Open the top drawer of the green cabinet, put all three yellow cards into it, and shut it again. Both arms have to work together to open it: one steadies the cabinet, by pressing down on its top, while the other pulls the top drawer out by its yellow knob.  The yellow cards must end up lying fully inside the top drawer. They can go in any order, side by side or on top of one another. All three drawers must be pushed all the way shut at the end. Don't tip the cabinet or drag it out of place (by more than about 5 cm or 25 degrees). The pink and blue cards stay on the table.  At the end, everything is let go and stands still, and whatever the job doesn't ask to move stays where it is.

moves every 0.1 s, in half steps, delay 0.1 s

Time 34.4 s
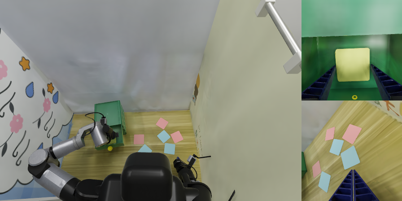C561 R540794301492567574576552461004e570727191 L425777329495597526598500518083e374698278

hold
hold
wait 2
R500500500500500500540 L500478498498500500500
R500500500500500500540 L500456500496500500500
R500500500500500500540 L500424502494500500500
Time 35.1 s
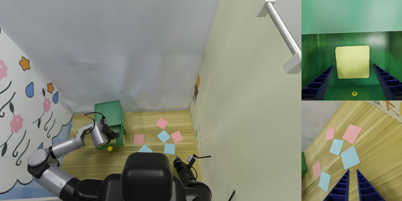C561 R540794301492567574576552461036e570727191 L425773328496597523598500517089e374696278

R500500500500500500540 L500408494492500499500
R500500500500500500540 L507426458494500498500
R500500500500500500538 L514452421494500498500
R500500500500500500522 L517492401492502499500
R500500500500500500509 L517520401
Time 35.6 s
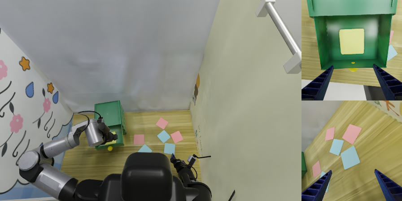C561 R540794301492567574576552461101e570727191 L428759314497599516598500518089e373689276

L510560441496502500500
L501590486
L495570518
L492536533
L490514549506498500500
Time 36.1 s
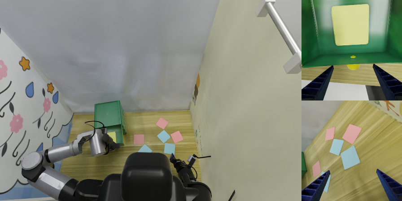C561 R540794301492567574576552461102e570727191 L428773311497599514599500517089e372694275

L492506550510498501500
L490502561516500503500
L489502575520500503500
L486502579520500503500e508526507
L486504581520500503500e510528507
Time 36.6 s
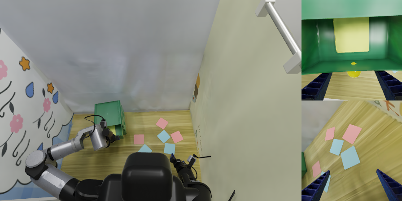C561 R540794301492567574576552461102e570727191 L425775328495596528599500516089e374697277

L487504575520498503500
L487502571518498503500
L490502551512500501500
L493500538510500501500
L497502518
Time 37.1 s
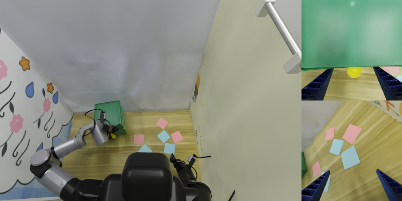C561 R540794301492567574576552461102e570727191 L423775343493591541599500517089e375701278

L498502506
L503494482
L507490460
L511486437
L511482425
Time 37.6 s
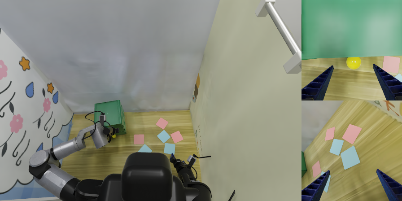C561 R540794301492567574576552461102e570727191 L424774336493591541598500518089e374700276

L513486435
L509488453e493504483
L504492476e497508490
L502498494
hold
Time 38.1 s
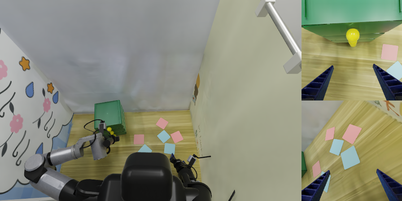C561 R540794301492567574576552461102e570727191 L426772326493591541599500517089e371699272

hold
hold
hold
hold
hold
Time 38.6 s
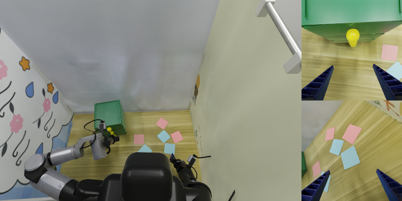C561 R540794301492567574576552461102e570727191 L426772326493591542599500517089e371699272

hold
hold
hold
hold
hold
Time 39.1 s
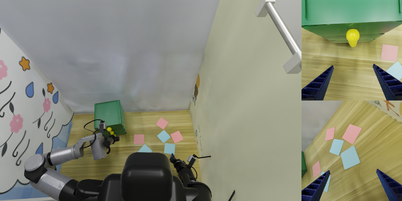C561 R540794301492567574576552461102e570727191 L426772326493591542599500517089e371699272

hold
